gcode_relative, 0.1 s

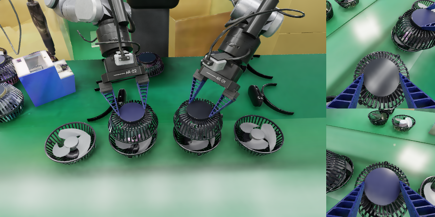R 539 -66 144, 76 24 -60, 31 -95 0, 72. L 534 129 138, 48 -54 -69, -75 -67 0, 72. Camera 983 5 610, -69 3 -72, 4 100 0

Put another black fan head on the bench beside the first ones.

T1 G91 G1 X-10.7 Y4.0 Z0.9 A-0.2 B0.0 C2.3 S59.7
T2 G91 G1 X-14.2 Y0.0 Z-0.7 A0.0 B0.0 C0.0 S59.9
